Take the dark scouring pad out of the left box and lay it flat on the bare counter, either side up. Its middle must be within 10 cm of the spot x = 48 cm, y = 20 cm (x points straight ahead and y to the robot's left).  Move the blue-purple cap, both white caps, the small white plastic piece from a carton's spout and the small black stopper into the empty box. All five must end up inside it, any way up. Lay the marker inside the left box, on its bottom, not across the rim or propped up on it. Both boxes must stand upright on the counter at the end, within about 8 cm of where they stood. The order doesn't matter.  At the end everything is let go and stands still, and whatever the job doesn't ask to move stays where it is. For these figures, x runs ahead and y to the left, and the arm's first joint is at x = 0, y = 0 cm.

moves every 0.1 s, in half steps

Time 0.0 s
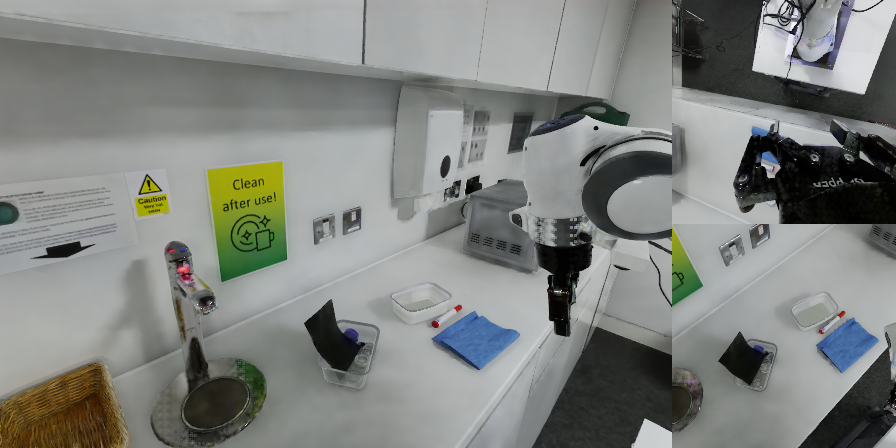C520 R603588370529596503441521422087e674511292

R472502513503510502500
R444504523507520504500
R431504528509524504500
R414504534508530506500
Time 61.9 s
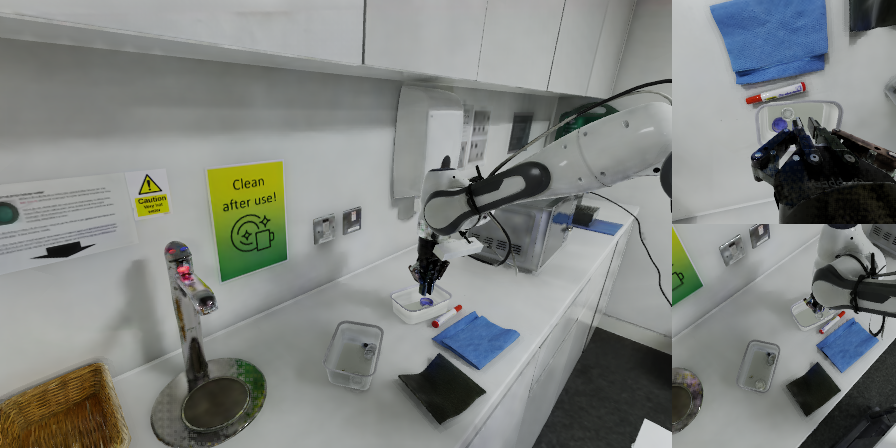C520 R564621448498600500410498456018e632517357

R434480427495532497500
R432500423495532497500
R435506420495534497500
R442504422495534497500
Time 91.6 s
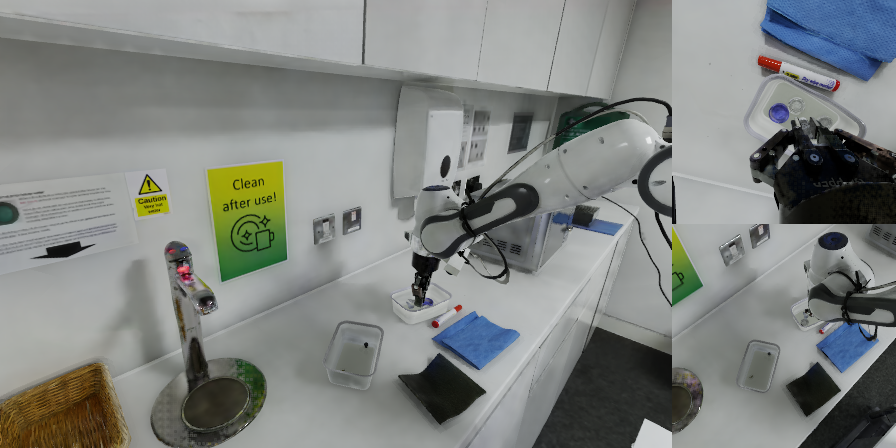C520 R563633454499600507448506415023e630521362

R502512508
R502512508
R502510508
R502510508
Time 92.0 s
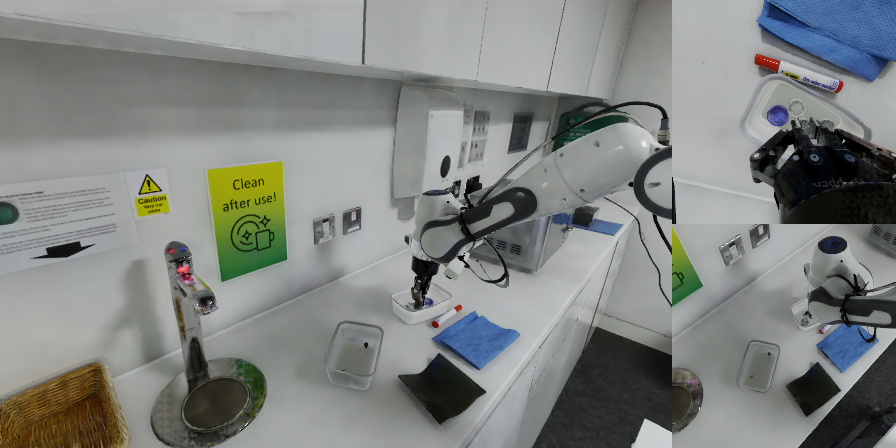C520 R563636454499600507448505415023e629522363

R501510510
R502506511
R503504509
R503498509
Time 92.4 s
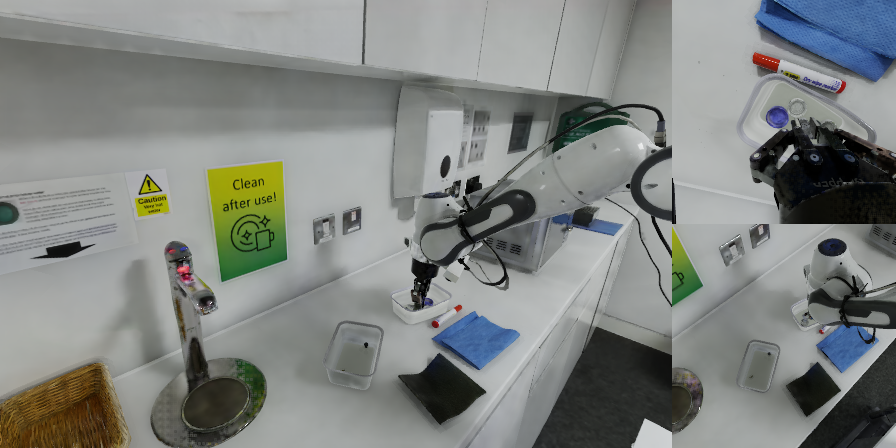C520 R563638454499600507448505415023e629523364

R503496509
R503496509501502498514
R503496509501502498510
R502496508501502498510
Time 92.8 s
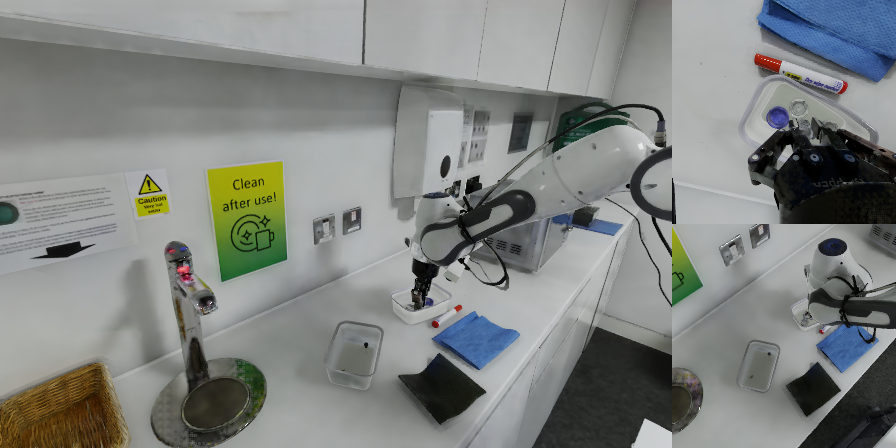C520 R563638455499600507448506415030e629523364

R498496506
R495494504
R493494503
R495494504
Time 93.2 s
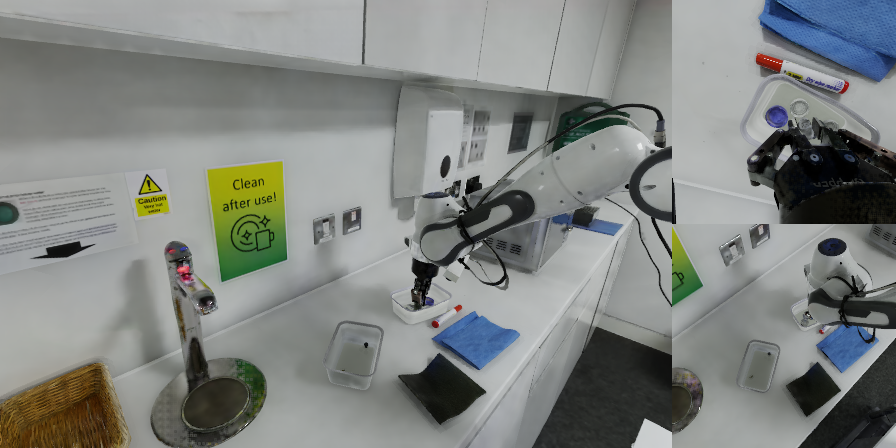C520 R564637455499600508448506415033e628523363

R496496502
hold
hold
hold
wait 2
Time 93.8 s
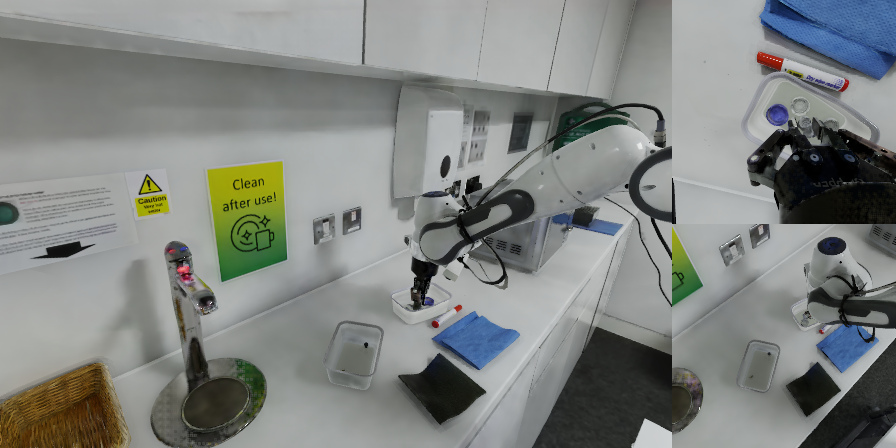C520 R563637456499600508447507415033e628523364

hold
hold
hold
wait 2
R500464500
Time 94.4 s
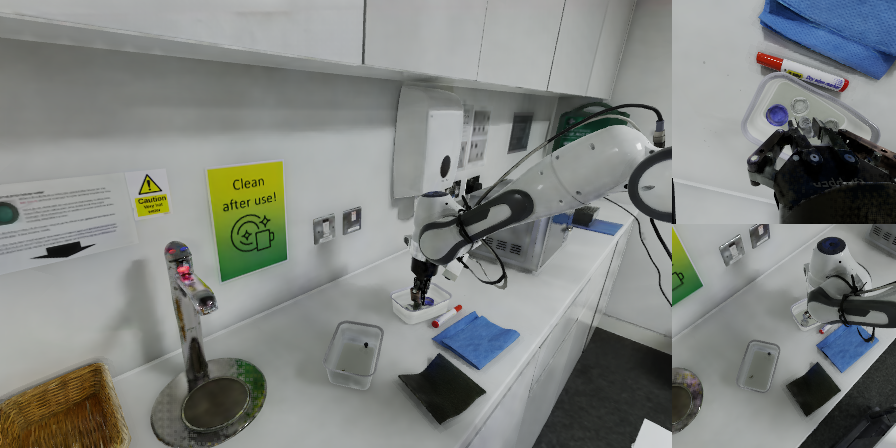C520 R563637456500600508447506415033e628523363

R500426500
R491396489499506502489
R481376475499514502489
R465404452500528500492
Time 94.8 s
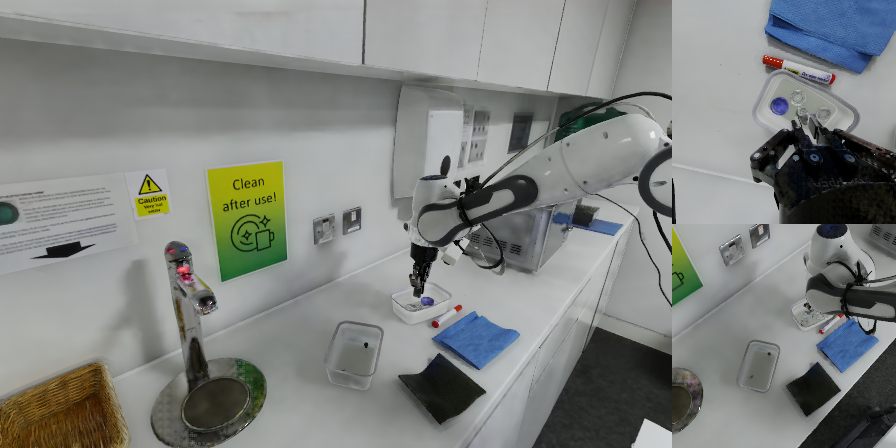C520 R561624456500600508443506418022e629521361

R450440438498540499500
R443476428498548499500
R441496429499552497500
R444500433499554497500
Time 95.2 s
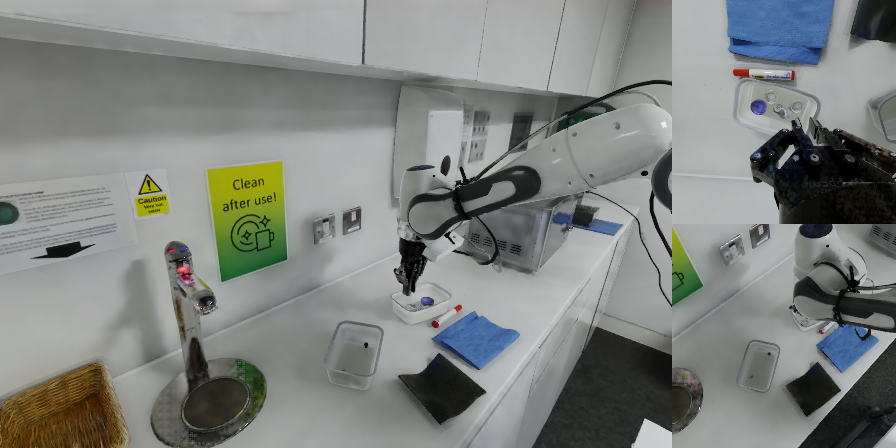C520 R553619447502600506428506431022e627519357

R446498440501554496500
R449496444502554494500
R448496448502554494500
R447500450502554494500
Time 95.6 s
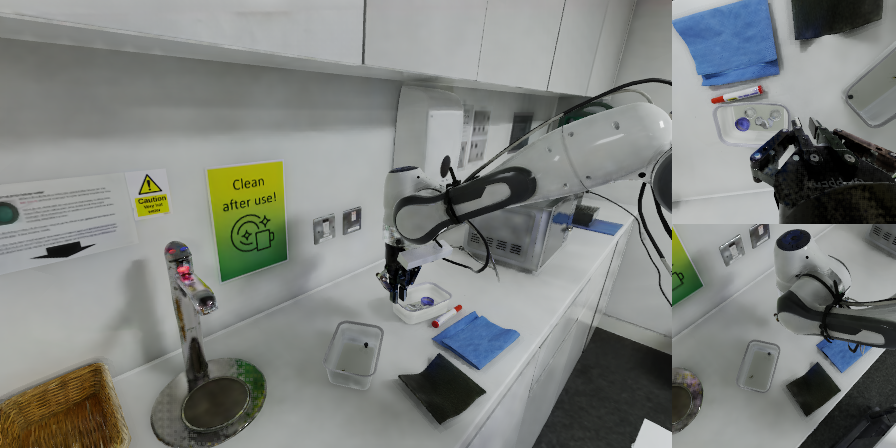C520 R542619434505600504410506457022e623520354

R446502452502554494500
R445506453502556494500
R445508453500556493500
R445510456500552493500
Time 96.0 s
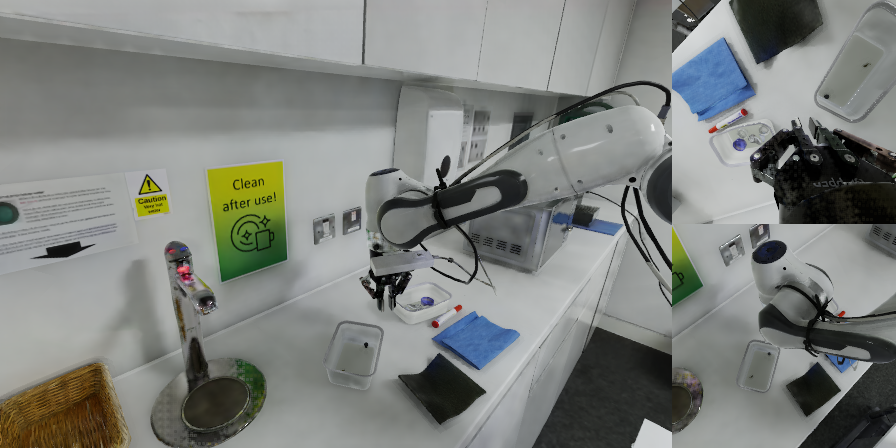C520 R534619426508600502402508480022e619521353

R449510461501548496500
R457510471501540496500
R465508477499534497500
R473506482499528497500
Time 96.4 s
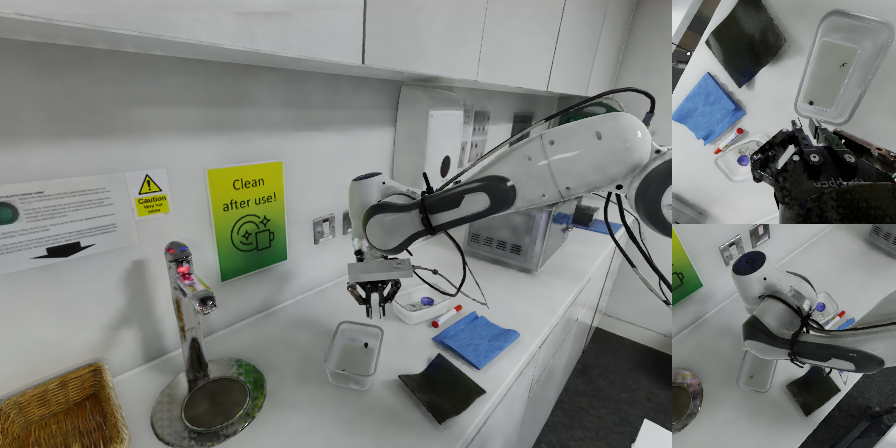C520 R526620419511599500401511503022e614524352

R477506484498524499500
R480504487498520499500
R483504489497516501500
R485504490497514501500
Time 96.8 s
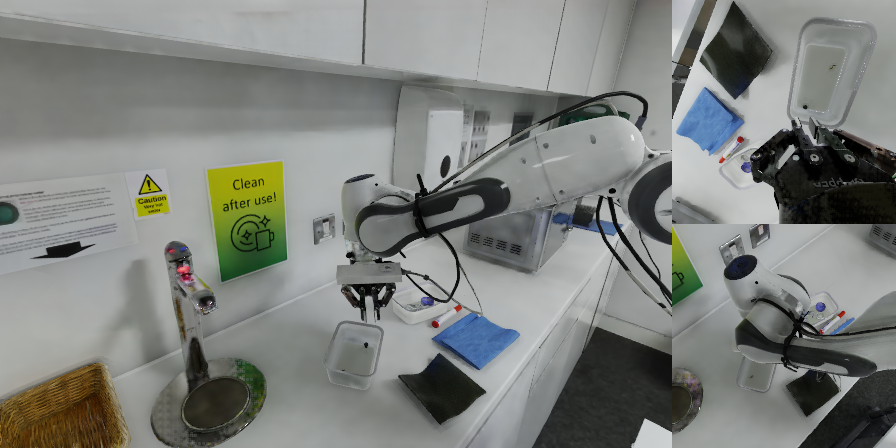C520 R523621416512599499401512513022e612525352

R488504492497512501500
R488504492498512499500
R489504491498512499500
R491502492497508501500
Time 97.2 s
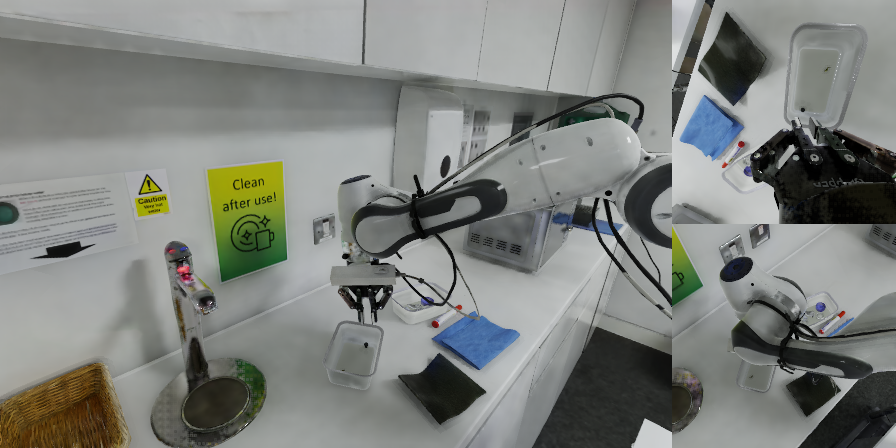C520 R522621415512599499402512517022e611526352

R493502496
hold
hold
hold
